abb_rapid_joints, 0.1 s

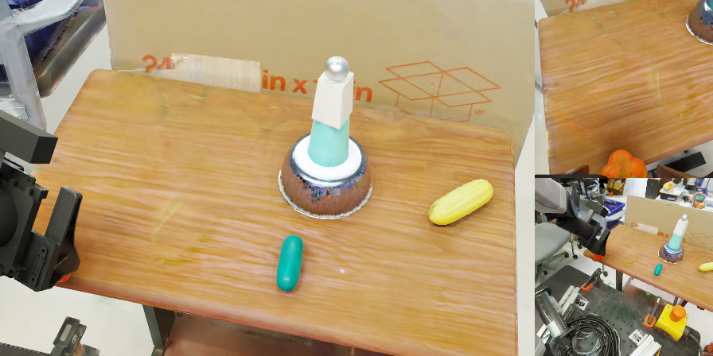R joints 34 109 73 -21 32 39, 398 189 48, 68 -19 -71, -26 -97 0, 74. Camera 80 -147 639, 62 17 -77, 27 -96 0
MoveAbsJ [34.2,109.1,72.6,-20.8,32.4,39.4], vmax, fine, tool0;
g_MoveTo 74.0;

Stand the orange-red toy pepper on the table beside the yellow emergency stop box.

MoveAbsJ [33.7,109.7,72.7,-19.9,31.2,38.4], vmax, fine, tool0;
g_MoveTo 68.7;
